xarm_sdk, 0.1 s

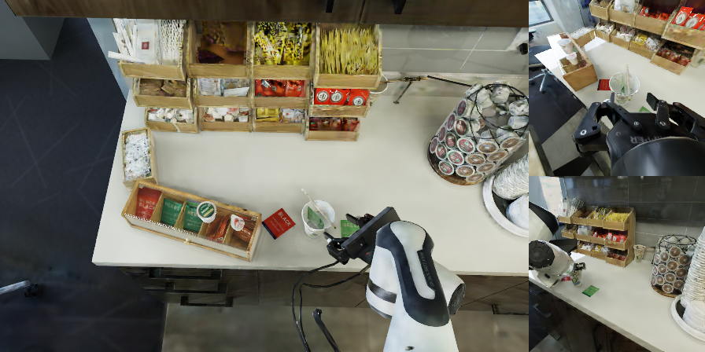R 493 -34 136, 58 57 -59, 70 -72 -1, 75. Camera 126 120 1112, 45 4 -89, 10 -100 1
arm.set_servo_cartesian([493.0, -34.3, 136.2, -179.4, -54.1, 43.7])
arm.set_gripper_position(716)

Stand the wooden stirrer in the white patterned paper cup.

arm.set_servo_cartesian([494.2, -34.1, 142.3, -179.3, -54.1, 42.7])
arm.set_gripper_position(720)
